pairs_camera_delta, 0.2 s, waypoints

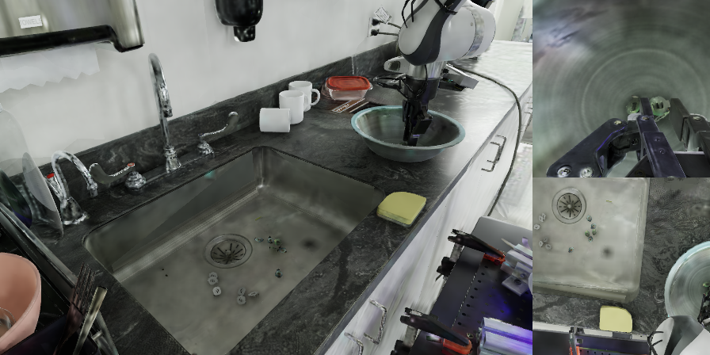R 375 -100 892, 4 86 52, 0 52 -86, 21. Camera 572, -3 -85 -52

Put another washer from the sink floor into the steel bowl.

position x=+1 y=+0 z=-2 rotation rx=+0.0 ry=+0.0 rz=+0.1 grip=-21
